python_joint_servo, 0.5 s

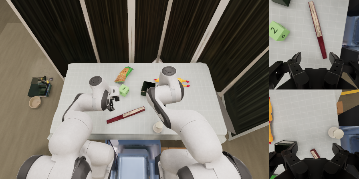R joints 3 -28 14 -148 1 120 64, 372 -153 276, 1 -10 -99, -100 9 -2, 85. L joints -4 -34 -1 -165 -13 133 37, 335 193 213, 5 -15 -99, -98 -20 -1, 70. Camera -83 17 1209, 48 3 -88, 8 -100 1
right.servo_j([0.048, -0.490, 0.246, -2.588, 0.021, 2.096, 1.124])
right.gripper.move(0.085)
left.servo_j([-0.072, -0.595, -0.022, -2.877, -0.223, 2.329, 0.649])
left.gripper.move(0.070)

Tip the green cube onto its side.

right.servo_j([0.075, 0.107, 0.469, -2.122, -0.175, 2.081, 1.695])
left.servo_j([-0.484, -0.085, 0.091, -2.894, -1.097, 2.862, 1.033])
